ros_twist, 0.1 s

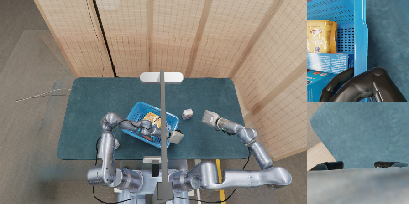R 367 -364 221, 2 -41 -91, 46 81 -36, 53, tips -21 90 122, -34 134 136, -34 78 85, -47 79 69, -62 78 62. L 332 -115 85, 41 25 -87, -35 -84 -41, 2, tips 15 99 104, 38 110 127, 37 79 83, 48 81 66, 63 81 57. Camera -105 22 1256, 51 0 -86, 2 -100 2

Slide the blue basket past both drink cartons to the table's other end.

right_twist: {linear: {x: 0.000, y: 0.000, z: 0.000}, angular: {x: 0.00, y: 0.00, z: 0.00}}
right_gripper: {position: 0.058}
right_thumb: {thumb_x: 0.000, thumb_y: 0.000, thumb_z: 0.000}
right_index: {index_x: 0.000, index_y: 0.000, index_z: 0.000}
right_middle: {middle_x: 0.000, middle_y: 0.000, middle_z: 0.000}
right_ring: {ring_x: 0.000, ring_y: 0.000, ring_z: 0.000}
right_little: {little_x: 0.000, little_y: 0.000, little_z: 0.000}
left_twist: {linear: {x: 0.170, y: 0.129, z: 0.000}, angular: {x: -0.01, y: 0.01, z: 0.42}}
left_gripper: {position: 0.000}
left_thumb: {thumb_x: 0.000, thumb_y: 0.000, thumb_z: 0.000}
left_index: {index_x: 0.000, index_y: 0.000, index_z: 0.000}
left_middle: {middle_x: 0.000, middle_y: 0.000, middle_z: 0.000}
left_ring: {ring_x: 0.000, ring_y: 0.000, ring_z: 0.000}
left_little: {little_x: 0.000, little_y: 0.000, little_z: 0.000}
